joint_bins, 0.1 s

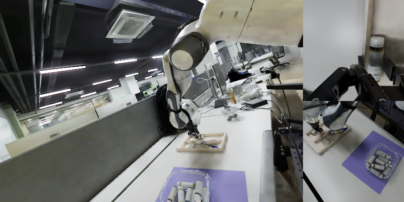R joints 13 54 -34 -105 17 157 -30, 604 -294 32, 2 -38 -93, -7 92 -38, 33. Camera 138 466 434, 71 -70 -6, -67 -64 -38

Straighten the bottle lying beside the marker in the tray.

128 128 128 128 128 128 128 101
